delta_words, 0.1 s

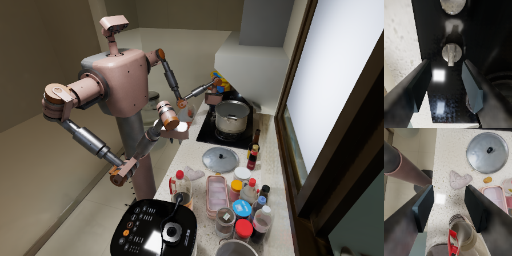R -79 581 732, 8 89 44, 98 0 -19, 37. L 179 804 1437, -1 100 0, 96 1 -28, 36. Camera 907, 0 56 83, 100 0 0

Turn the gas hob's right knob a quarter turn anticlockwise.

R right 0 close 1 L left 6 up 33 away 3 tipaway 0 open 1
